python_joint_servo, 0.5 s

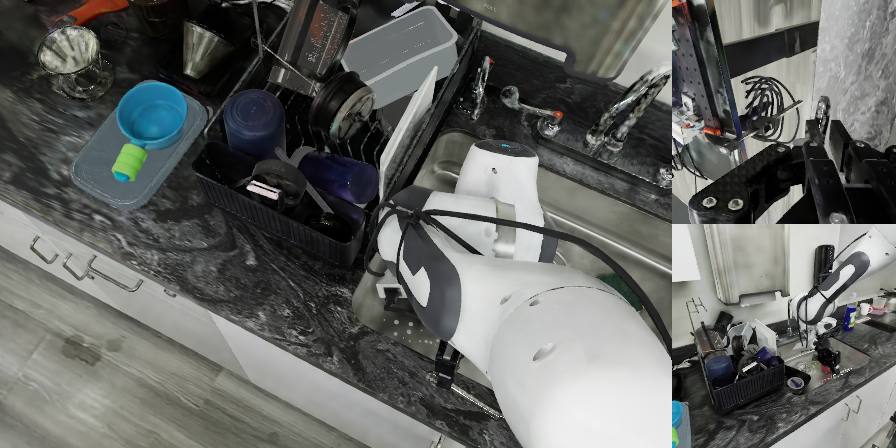R joints -16 30 20 -114 -12 104 107, 435 9 81, -59 -8 -80, 80 -14 -58, 9. Camera 220 101 1000, 38 12 -92, 32 -95 0
arm.servo_j([-0.278, 0.517, 0.349, -1.981, -0.209, 1.811, 1.860])
arm.gripper.move(0.009)

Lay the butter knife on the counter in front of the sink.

arm.servo_j([-0.236, 0.648, 0.314, -1.937, -0.261, 1.835, 1.902])
arm.gripper.move(0.000)
